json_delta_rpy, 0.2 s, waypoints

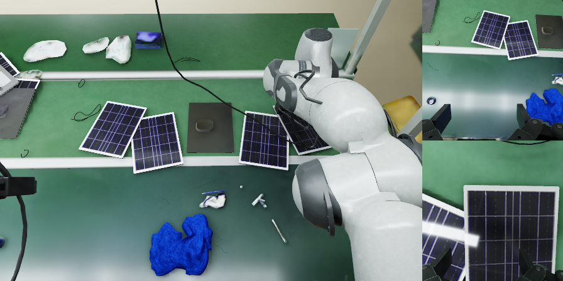R 789 -313 65, 9 -7 -99, 26 -96 9, 88. L 345 336 407, 45 -2 -89, 3 -100 4, 88. Camera 115 -12 877, 57 -1 -82, -1 -100 0

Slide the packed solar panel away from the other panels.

{"right": {"position": {"x": 0.1, "y": -0.9, "z": -8.9}, "rotation": {"roll": -0.1, "pitch": 0.2, "yaw": -0.2}}}
